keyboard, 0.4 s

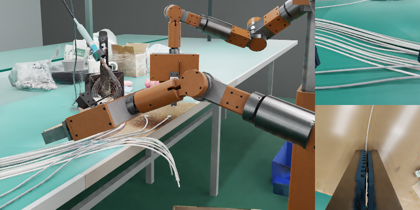R 54 324 1380, 0 100 -1, -100 0 -1, 1. L -182 248 808, -84 39 36, 40 2 91, 88. Camera 338, 0 24 97, 100 0 0

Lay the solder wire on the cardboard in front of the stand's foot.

R> a19 r27 s28 e1 j5 x1
